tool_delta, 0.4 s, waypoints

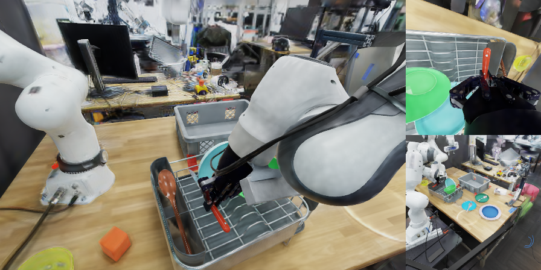R 27 383 286, -36 93 -2, -84 -34 -43, 14. Camera 545, 1 56 83, 100 -2 0

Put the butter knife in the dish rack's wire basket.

R508488551499501501486
